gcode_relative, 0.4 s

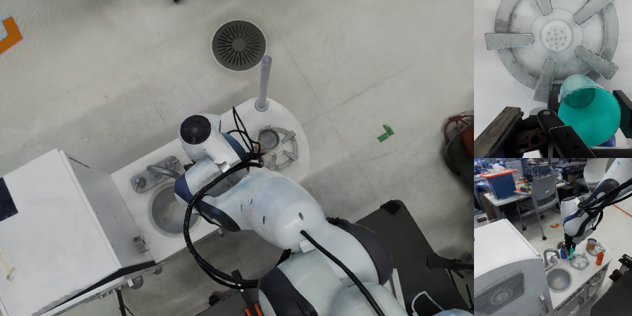R 660 77 80, -6 -1 -100, -18 98 0, 48. Camera 434 110 1351, 16 -8 -98, -45 -89 0

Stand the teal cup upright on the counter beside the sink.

G91 G1 X-62.9 Y25.6 Z0.3 A-0.1 B1.1 C-7.4 S9.0
